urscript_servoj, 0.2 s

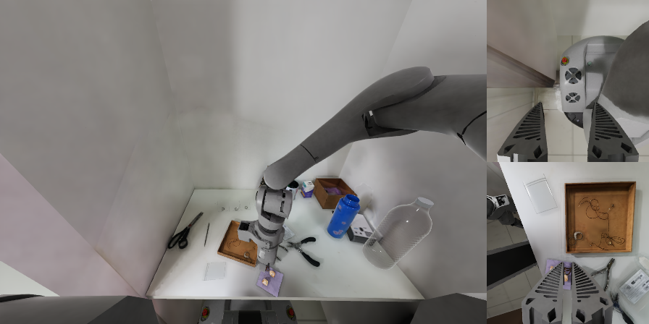R joints 37 -19 -131 -123 126 -43 -32, 149 -51 31, 0 0 -100, 95 -33 0, 18. L joints 119 -1 0 -107 0 48 1, -53 224 -292, 18 0 -98, 0 -100 0, 119. Base. Camera -114 23 631, 87 0 -50, 0 -100 0
servoj([0.6445, -0.3309, -2.2922, -2.1519, 2.2071, -0.7505, -0.5575]) # right
rq_move(218) # right
servoj([2.0699, -0.0113, 0.0076, -1.8616, 0.0050, 0.8332, 0.0108]) # left
rq_move(2) # left
set_base([0.000, 0.000, 0.0000])

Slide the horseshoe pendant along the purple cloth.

servoj([0.6393, -0.3316, -2.2967, -2.1452, 2.2258, -0.7405, -0.5692]) # right
rq_move(226) # right
